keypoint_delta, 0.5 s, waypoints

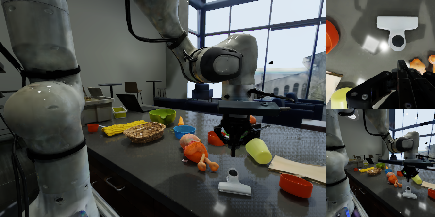R 217 246 476, -1 100 0, -97 -1 25, 0. Camera 337, 0 20 98, 100 2 0

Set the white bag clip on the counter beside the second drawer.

R494512483553500488450499514
